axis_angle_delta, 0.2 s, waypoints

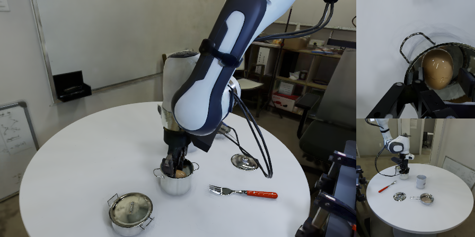R 552 122 40, 0 0 -100, -27 96 0, 51. Camera 241 534 488, 54 -71 -46, -78 -62 5

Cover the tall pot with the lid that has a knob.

position: -0.7 -0.1 3.6; rotation: -0.60 0.26 0.76 0.6; gripper: 5.1
